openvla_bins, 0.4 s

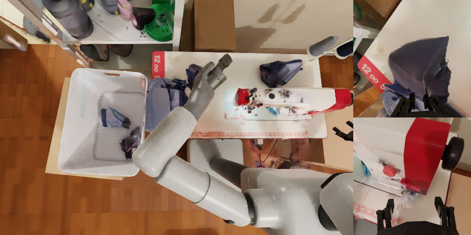R 824 43 869, -34 -69 64, 93 -37 9, 72. L 108 -185 830, -3 -25 97, 68 71 20, 13. Camera 1008, 5 -13 -99

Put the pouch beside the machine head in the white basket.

128 128 128 128 128 128 255 75 155 70 159 142 123 0
